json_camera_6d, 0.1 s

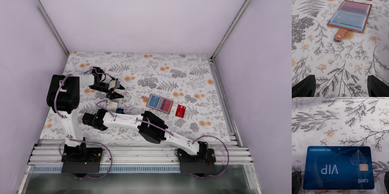R -186 97 882, 13 -21 97, 98 19 -9, 92. L -148 -29 908, 87 25 42, -1 87 -50, 59. Camera 850, 4 -49 -87
{"right": {"position": [-0.186, 0.097, 0.882], "rotation": [0.163, -0.959, -0.231, 0.978, 0.187, -0.089], "gripper": 0.092}, "left": {"position": [-0.148, -0.029, 0.908], "rotation": [0.485, -0.433, -0.760, -0.009, 0.866, -0.499], "gripper": 0.059}}

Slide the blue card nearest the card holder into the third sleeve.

{"right": {"position": [-0.188, 0.103, 0.889], "rotation": [0.164, -0.957, -0.238, 0.979, 0.188, -0.084], "gripper": 0.093}, "left": {"position": [-0.148, -0.029, 0.908], "rotation": [0.485, -0.433, -0.760, -0.008, 0.866, -0.499], "gripper": 0.058}}
